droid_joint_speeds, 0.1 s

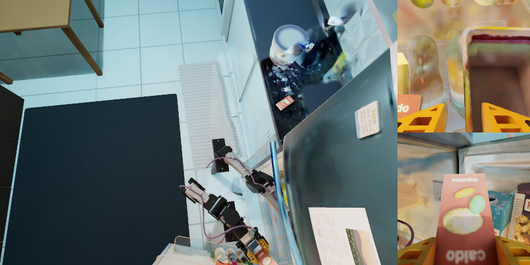R joints -43 9 59 -41 15 -4, 44 -291 322, 52 -84 15, -85 -52 3, 41. L joints -59 145 141 -43 -31 -37, 394 -310 54, 74 -23 -63, -22 -97 10, 26. Camera -166 -89 1248, 4 31 -95, 99 -11 0

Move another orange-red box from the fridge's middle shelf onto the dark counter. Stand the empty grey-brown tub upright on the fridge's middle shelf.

[0.00, 0.00, 0.00, 0.00, 0.00, 0.00, 0.66, -0.02, -0.06, 0.05, -0.06, -0.01, -0.01, 0.72]
